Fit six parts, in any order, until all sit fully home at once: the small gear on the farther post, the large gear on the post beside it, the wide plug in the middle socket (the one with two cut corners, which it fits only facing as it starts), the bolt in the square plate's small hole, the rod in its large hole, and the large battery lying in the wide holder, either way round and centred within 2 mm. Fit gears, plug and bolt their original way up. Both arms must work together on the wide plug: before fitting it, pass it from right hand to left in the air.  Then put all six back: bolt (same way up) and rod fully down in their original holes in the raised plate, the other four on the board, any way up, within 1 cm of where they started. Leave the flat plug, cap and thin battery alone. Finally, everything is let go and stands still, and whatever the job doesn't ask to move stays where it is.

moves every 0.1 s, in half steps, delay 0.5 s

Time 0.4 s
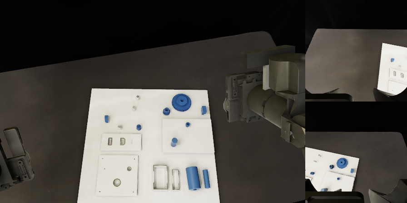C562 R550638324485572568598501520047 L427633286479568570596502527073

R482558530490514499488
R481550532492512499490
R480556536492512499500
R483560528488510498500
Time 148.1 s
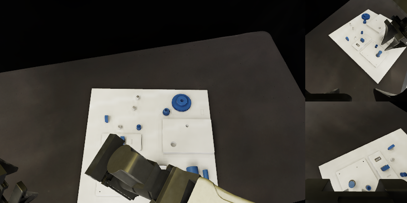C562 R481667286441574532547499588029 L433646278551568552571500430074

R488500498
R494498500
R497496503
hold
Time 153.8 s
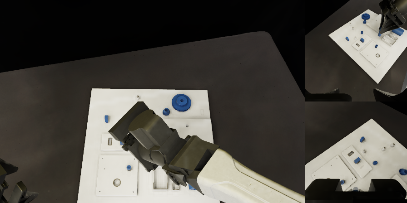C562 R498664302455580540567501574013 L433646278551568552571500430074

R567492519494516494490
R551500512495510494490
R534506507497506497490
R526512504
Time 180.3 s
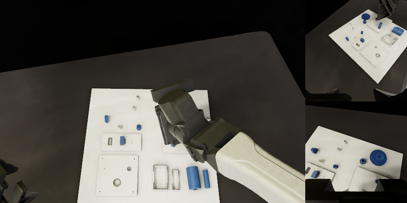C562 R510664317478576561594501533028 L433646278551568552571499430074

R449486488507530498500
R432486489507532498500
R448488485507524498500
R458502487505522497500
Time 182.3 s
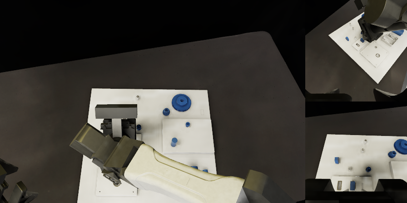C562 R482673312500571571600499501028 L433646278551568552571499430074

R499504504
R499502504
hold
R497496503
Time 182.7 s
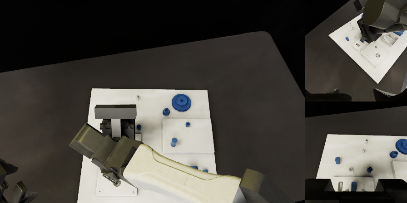C562 R481674312499570571600500501028 L433646278551568552571499430074

R497494503
R497494503
R496494501
R496496501
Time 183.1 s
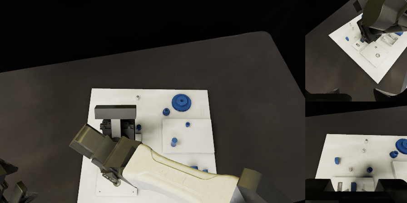C562 R482675313501570571600499501028 L433646278551568552571499430074

R496496501
R497496501
R497496501
R497496501
R497496501
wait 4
R499508504
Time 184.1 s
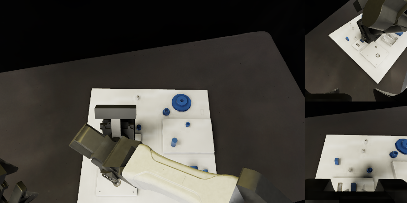C562 R481674313500570572600499500028 L433646278551568552571499430074

R498516508
R497518510
R495520509
R494518506499500502500
R495518509
R498514508
R498514506
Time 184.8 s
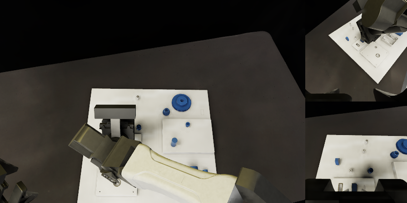C562 R481676313501570572600499500028 L433646278551568552571499430074

R501516504
R501514503
R503514503
R506512502
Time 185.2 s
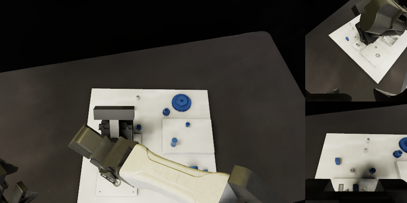C562 R480678314500570572600499500028 L433646278551568552571499430074

R506512500
R506512500
R506512500
R507512498
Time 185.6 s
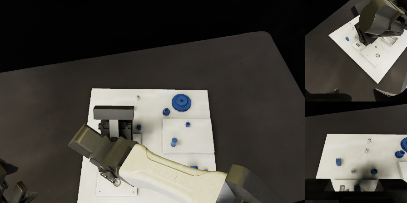C562 R479678315500569572600501500028 L433646278551568552571499430074

R505512497
R506510495
R504510493
R504510493
R502506494
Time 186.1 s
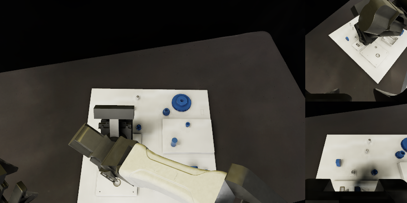C562 R480678315500569572600501499028 L433646278551568552571499430074

R501504496
hold
hold
hold
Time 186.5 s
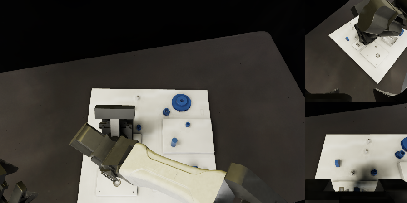C562 R480679315500569572600501499028 L433646278551568552571499430074

hold
R501500498500500500473
R500500500500500500473
R500500500500500500487
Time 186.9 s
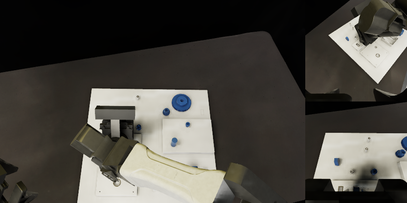C562 R480680315500570572600500500028 L433646278551568552571499430074

R498498499501500503491
R498498499501500503491
R498498499501500503491
R498492499
R496486501
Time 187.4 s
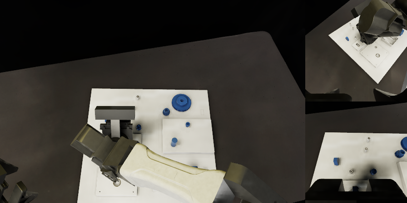C562 R480680315500570572600499500010 L433646278551568552571499430074

R496478501
R493466502
R493454502
R492440504
R492416504
R493396502
R505380506
R521372507
R555394511
R581414524
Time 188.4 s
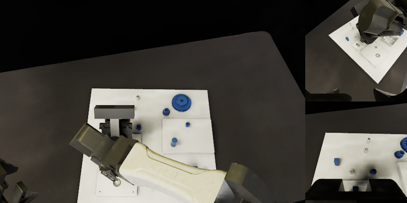C562 R480676315501570571600498500010 L433646278551568552571499430074

R598438529503498499491
R572460519
R558468521502494501491
R555468526505494506491
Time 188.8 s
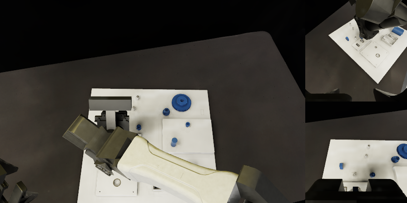C562 R480667316500570571600500500010 L433646278551568552571499430074

R567462528506492508491
R548454526510494509491
R548448534512496510491
R548452534512494510491
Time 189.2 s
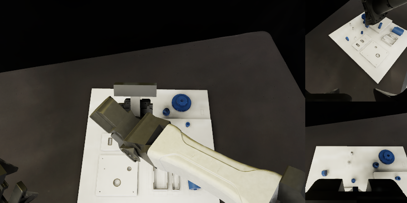C562 R495664321504572570600496498010 L433646278551568552571499430074

R563460533510492507491
R548460526510494507491
R552458529511494506491
R553458532512492508491
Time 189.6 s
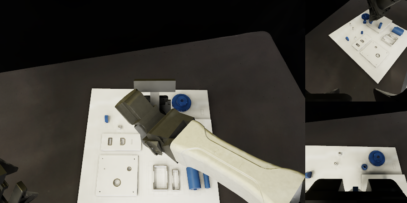C562 R507664324503573568600497499010 L433646278551568552571499430074

R565460533510492507491
R550460528511494506491
R550458533511494506491
R553460532511492504491
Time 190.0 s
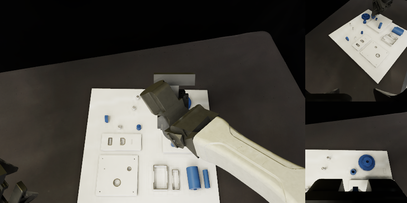C562 R518665328502573568600497500010 L433646278551568552571499430074

R564462531511490504491
R553462525511492504491
R550476527511492504491
R545490529511492504491
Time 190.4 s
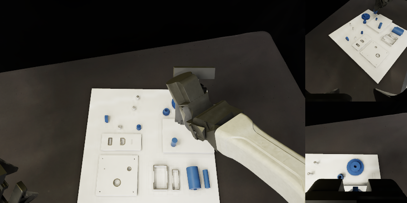C562 R528664332501573568600498500010 L433646278551568552571499430074

R538494525511492504491
R526506523511494504491
R510514522512494502491
R498514518510494501491
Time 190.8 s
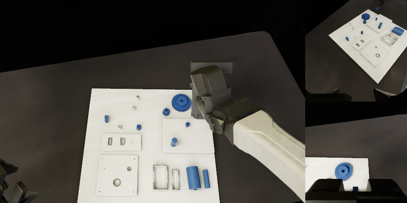C562 R539666336501573568600498501010 L433646278551568552571499430074

R495518515508496502491
R495520515508498502491
R496518513506498500491
R496516511506498500491
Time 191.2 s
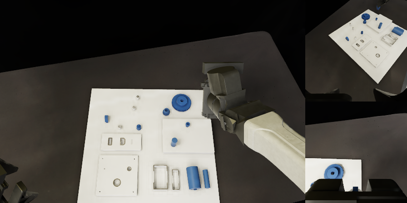C562 R544669338499572569600499502010 L433646278551568552571499430074

R496510511506498500491
R496506511506498500491
R497506510
R497508510
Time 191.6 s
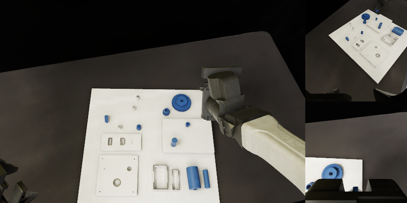C562 R544675338498572569600500504010 L433646278551568552571499430074

R498508508
R498504508
R498498508
R500492506
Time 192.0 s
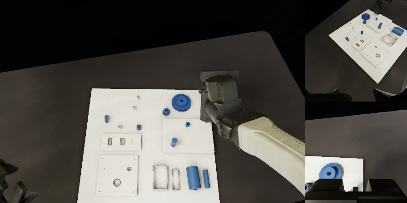C562 R543677339497571570600500504010 L433646278551568552571499430074

R500492506
R499494504
R499494504
R499494502
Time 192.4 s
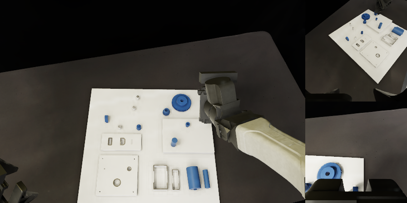C562 R543679339497571570600500504010 L433646278551568552571499430074

R501496503
R502496501
R502496501
R500496500
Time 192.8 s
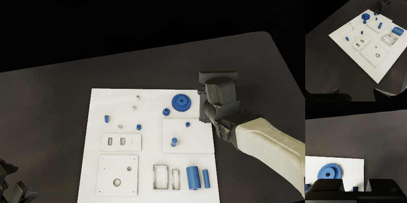C562 R543679340497570571600500505010 L433646278551568552571499430074

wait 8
R500496500500502500517
R500494500500502500517
R500492500500502500516
R502492501
R503470499
R503448497
R502420492
